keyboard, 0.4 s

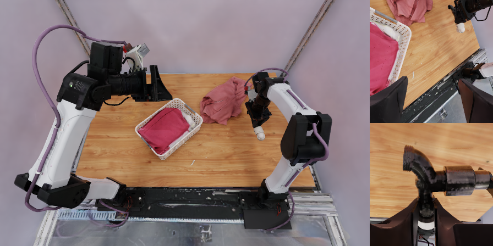R 321 743 432, 5 100 7, 97 -6 22, 19. L -85 465 381, 68 54 50, 73 -54 -41, 70. Camera 855, -1 86 51, 100 2 0

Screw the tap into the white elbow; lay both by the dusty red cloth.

R> d26 f23 s24 k7 q7 l1 x19 L> f1 s1
